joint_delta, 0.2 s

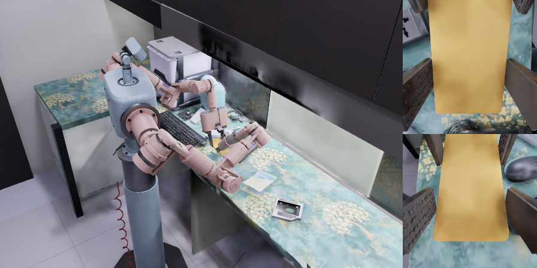R joints -49 88 72 -74 55 101 -68, 449 -33 122, -10 64 -76, 99 15 0, 68. L joints -137 -100 152 -86 -42 99 6, 439 32 117, 4 -25 -97, -99 -16 0, 65. Camera -258 -1453 1292, 31 76 -56, 93 -38 0

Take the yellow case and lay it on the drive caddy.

R500500500500500500500487 L500500500500500500500517
